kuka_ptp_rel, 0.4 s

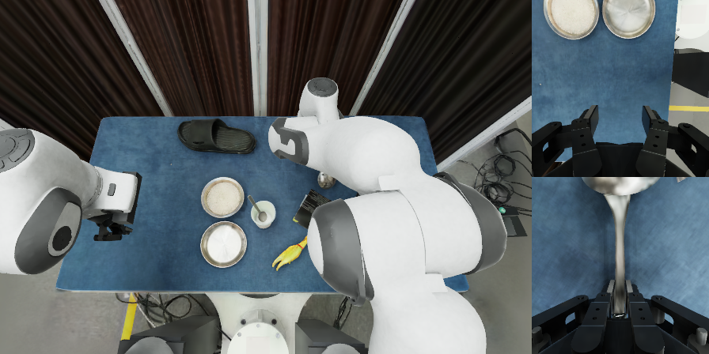R joints 10 39 -2 -105 3 144 103, 637 -165 24, 0 0 -100, -61 79 0, 10. L joints -8 -35 10 -158 7 123 42, 341 265 261, 0 0 -100, -100 -1 0, 50. Camera 194 -50 893, 37 1 -93, 3 -100 0

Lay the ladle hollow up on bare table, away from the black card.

R: PTP_REL {A1 0.15, A2 -3.35, A3 -0.11, A4 -1.09, A5 -0.12, A6 -2.28, A7 0.13}
R: GRIP(0.2)
L: PTP_REL {A1 -1.01, A2 3.81, A3 1.42, A4 3.43, A5 -3.84, A6 -2.07, A7 -1.14}
L: GRIP(49.9)
